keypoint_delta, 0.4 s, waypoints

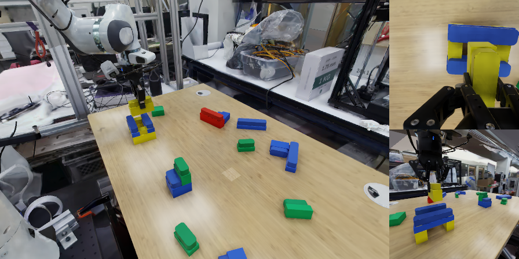R -235 355 734, 1 100 2, -48 -1 88, 31. Camera 508, -3 56 83, 100 5 0

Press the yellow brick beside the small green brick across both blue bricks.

R464508538480499523512501469
